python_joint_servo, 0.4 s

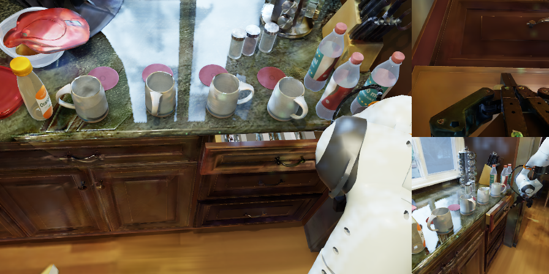R joints -21 38 0 -115 104 163 -132, 575 -235 58, 53 8 -85, -18 98 -2, 1. Camera -27 197 1091, 54 -4 -84, 7 -99 9
arm.servo_j([-0.369, 0.660, 0.002, -2.007, 1.815, 2.853, -2.311])
arm.gripper.move(0.001)

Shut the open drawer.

arm.servo_j([-0.345, 0.725, 0.012, -1.899, 1.737, 2.858, -2.184])
arm.gripper.move(0.000)
